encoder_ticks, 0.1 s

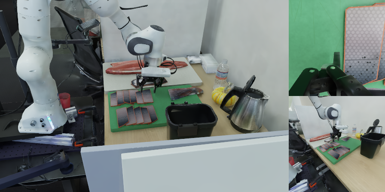R joints -2 11 8 -133 3 139 -84, 489 55 58, -11 1 -99, -99 7 11, 66. Camera 285 -944 741, 15 81 -57, 98 -18 0
2026,2171,2137,531,2080,3629,1097,66

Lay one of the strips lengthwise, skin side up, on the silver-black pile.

2028,2184,2136,528,2075,3644,1101,66
